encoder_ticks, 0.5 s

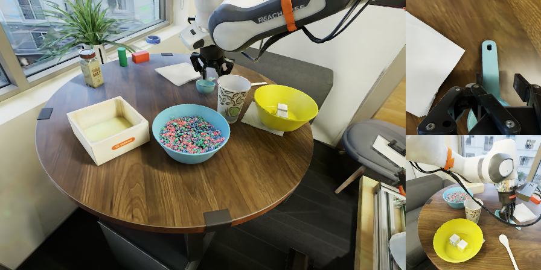R joints -5 32 1 -85 -22 120 -99, 719 -124 26, 6 -32 -95, -97 -25 2, 49. Camera 409 500 391, 34 -66 -67, -85 -53 9
1986,2410,2064,1086,1800,3411,917,49

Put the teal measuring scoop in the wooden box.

1990,2424,2058,1093,1789,3436,927,4
